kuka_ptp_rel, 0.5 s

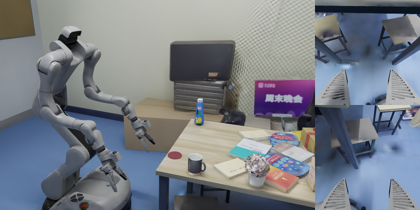R joints -67 -1 1 -102 -1 -55 0, 437 -249 -106, 50 -3 -87, -1 -100 2, 119. L joints 67 0 0 -103 0 54 1, 454 231 -94, 53 1 -85, 1 -100 -1, 119. Base. Camera 1120 -1519 930, -31 89 -34, 94 33 0

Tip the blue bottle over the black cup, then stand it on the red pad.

R: GRIP(119.2)
SET_base({forward 20.9, left -13.7, turn_left 0.00})
